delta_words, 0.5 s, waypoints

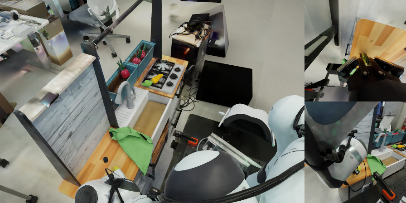R -153 888 304, 8 91 40, -99 2 16, 11. Camera 914, 0 74 67, 100 0 0

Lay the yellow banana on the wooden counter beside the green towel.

R right 3 away 5 tipnear 1 cw 2 tipleft 1 close 11
